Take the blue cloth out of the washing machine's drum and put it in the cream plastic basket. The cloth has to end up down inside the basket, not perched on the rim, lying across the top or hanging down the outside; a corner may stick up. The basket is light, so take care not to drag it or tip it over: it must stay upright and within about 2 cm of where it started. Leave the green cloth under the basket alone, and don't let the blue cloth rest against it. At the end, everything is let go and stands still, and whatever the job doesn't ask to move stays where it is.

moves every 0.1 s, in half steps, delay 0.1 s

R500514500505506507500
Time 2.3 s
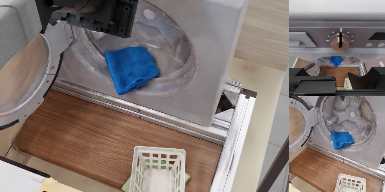C554 R485615363526566570594500466075

R498528498508512513500
R493556493510522526500
R490586482509528536500
R490600482510532542500
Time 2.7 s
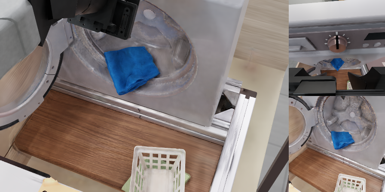C554 R486617365528560575591509459075

R486602482512532546500
R486598482514534546500
R484596482515534549500
R484594482515534549500
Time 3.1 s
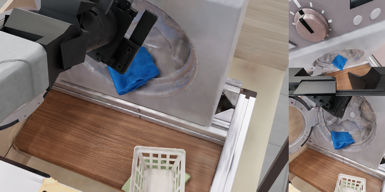C554 R486629364530556577579530447075

R482594481515534549500
R482590481513534548500
R484588482513534548500
R488582482515534549500
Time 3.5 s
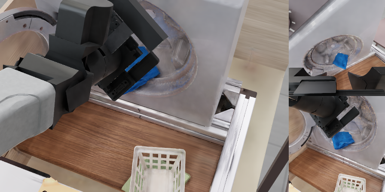C554 R485639364532553578562551440075

R488580482515536549500
R488592484511532548500
R488598486506528543500
R490604482499524538500
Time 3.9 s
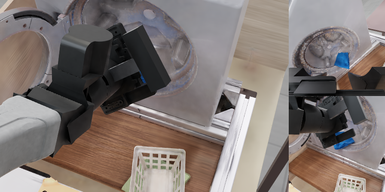C554 R485645365535547581542569442075

R491598478495520532500
R495584481496518528500
R496574483494516525500
R497570481493516523500
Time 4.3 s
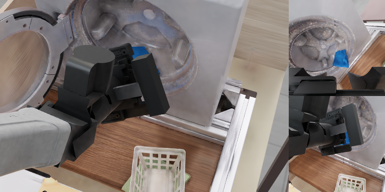C554 R484653366535547581530576442075

R497566481493514519500
R497564479493514517500
R497564477492514517500
R497564477490512517500
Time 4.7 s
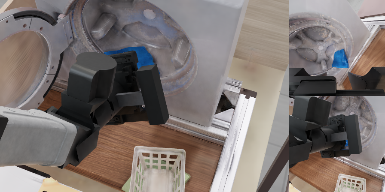C554 R485656367536547581522580444075

R497558477490512515500
R495552477490508513500
R494548475488506510500
R494546475489506508500
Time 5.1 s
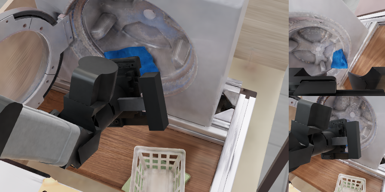C554 R485658368537547580518581444075

R494544473487504508500
R494546473487504506500
R495538477489504505500
R498524486493504503500
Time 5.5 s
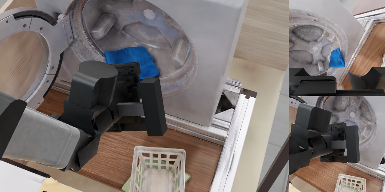C554 R484663365536552578515579440075

R501506496
hold
hold
hold
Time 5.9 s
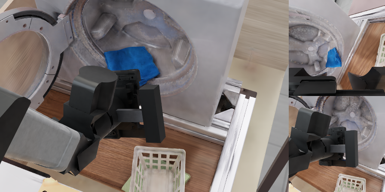C554 R485663364537553576514578439075

hold
R505510511
R509522520
R514534530
R518532543
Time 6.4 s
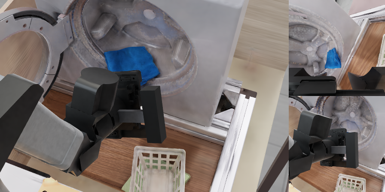C554 R485668365537554576513578439075

R524514556
R526500560
R524492560505498497500
R524492558
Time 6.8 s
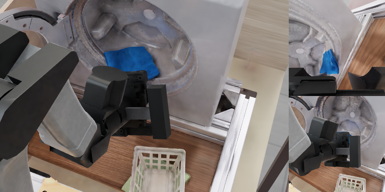C554 R488673372537554575513577438075

R518486543505500497485
R510488526502500498485
R506486515502500500477
R504482515502498498485
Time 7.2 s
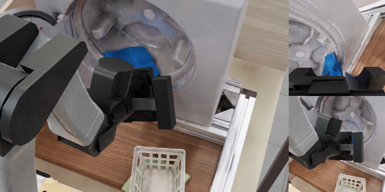C554 R490673375537554575513577438050

R504472515504498499460
R506466517505498497467
R505460519507498497471
R509452523511498495472
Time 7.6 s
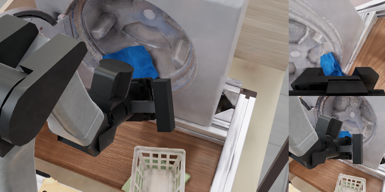C554 R489674374536557573512575435030

R509450523511498495472
R509452523511498495490
R507448523511498495490
R507444523511498495490
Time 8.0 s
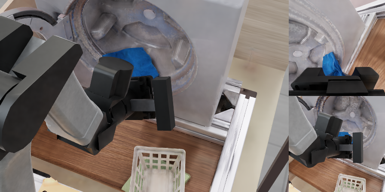C554 R489672374536557574512576435029

R508434525511498495490
R508426527513498494490
R510432528513498494490
R508444525513498494490
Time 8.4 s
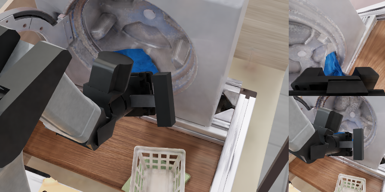C554 R490668374537557574512576436029

R507458523511498495490
R507462519509498495490
R507462519509498495490
R507462519509498495490
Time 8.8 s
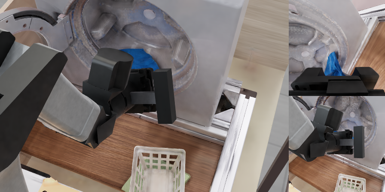C554 R490667374537556574512576436029

R505466519508498497490
R502478512
R499492504
hold
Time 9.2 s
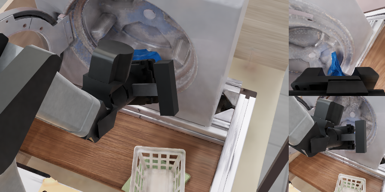C554 R491663377538553576513578439029

hold
hold
hold
R497486495497492495504
R493474491494484489500
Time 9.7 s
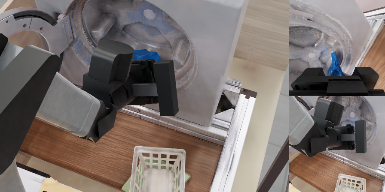C554 R490663376537554575513577438029

R492460487491472480500
R494456483488466474500
R495464477486460472500
R495472475484456469500
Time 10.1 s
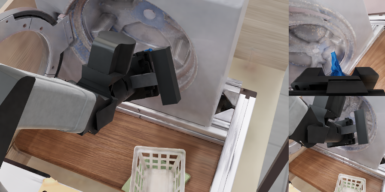C554 R489657372531557576528571435030

R496478473482454467500
R496478471482452467500
R501478468485452465500
R507478467485452465500
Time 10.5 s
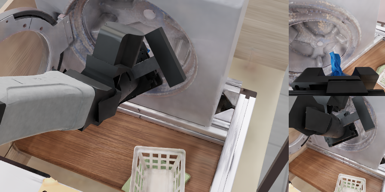C554 R488654367522562575551559437030

R514482462485452465500
R520484456485452465500
R529488452485452465500
R534488448485450465500
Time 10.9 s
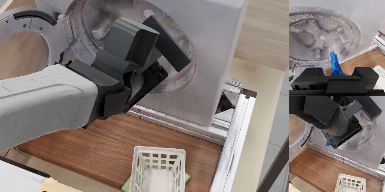C554 R490652358515568572570544444030

R538490447485448465500
R540490445487448464500
R540492443487446464500
R539492441487446464500
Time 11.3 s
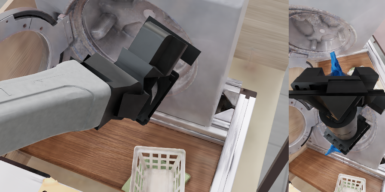C554 R495651347508574566586529457030

R539494437487448464500
R540494433489450464500
R533494450492460471500
R531496450492460471500
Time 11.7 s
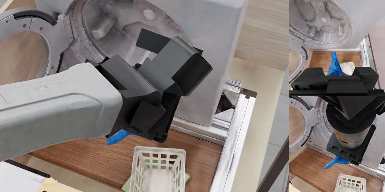C554 R500650335504579561596515474030

R527496449492462475500
R528498445491466477500
R525496467497472479500
R522498475497476481500
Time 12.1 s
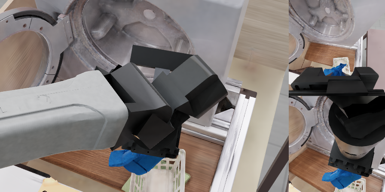C554 R503650326503582558599505488030

R518498476496478485500
R516500472496482487500
R516498476496484487500
R513498482497486490500
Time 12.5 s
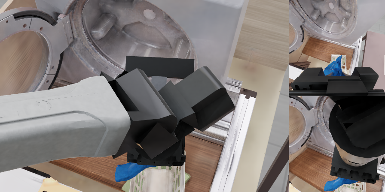C554 R504650322503583556600499496030

R512498484497486492500
R513500482497488492500
R512500484497490492500
R512500486497490493500
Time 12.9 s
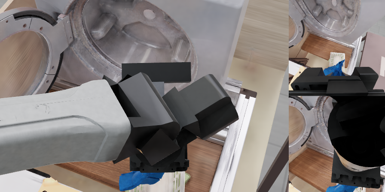C554 R505650319503584555600496501030

R508502489499492496500
R509502495499494496500
R507502497
R504502499
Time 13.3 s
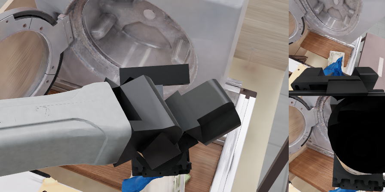C554 R506649318503584554600494504030

R504502499
R504502499
R504502499
hold
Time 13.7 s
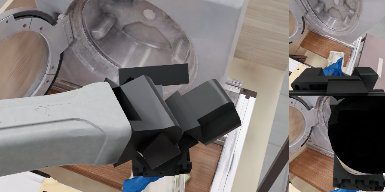C554 R506649318503584554600493505030

hold
R500504500
R500504500
R500504500
R500504500
hold
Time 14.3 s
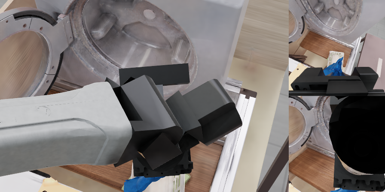C554 R507649318503584554600493505030

hold
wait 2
R501506506501492496500
R503512510499484490500
R505522521499472482500
